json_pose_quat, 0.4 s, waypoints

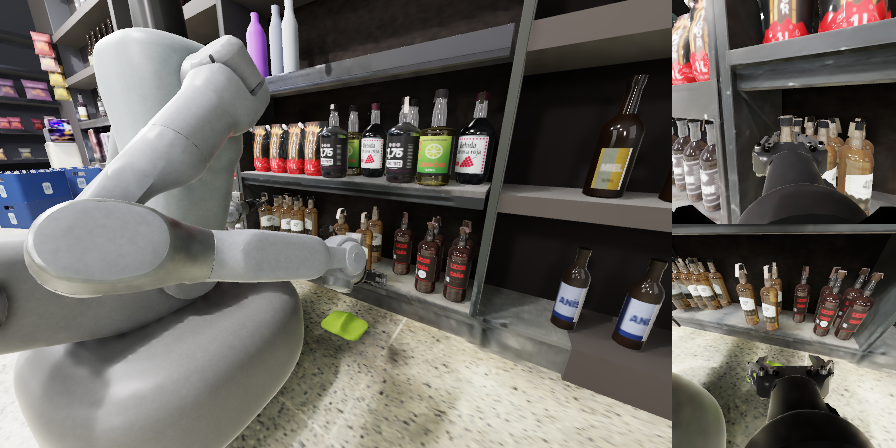R 300 -342 127, 78 20 -59, 27 -96 3, 97. L 578 415 246, 95 30 -1, 30 -95 1, 29. Camera -320 -655 517, 79 54 -29, 56 -83 0
{"right": {"position": [0.300, -0.342, 0.127], "rotation": [0.048, -0.883, -0.128, -0.449], "gripper": 0.097}, "left": {"position": [0.578, 0.415, 0.246], "rotation": [0.103, -0.700, -0.112, -0.698], "gripper": 0.029}}

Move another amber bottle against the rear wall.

{"left": {"position": [0.582, 0.444, 0.244], "rotation": [0.121, -0.700, -0.121, -0.693], "gripper": 0.000}}
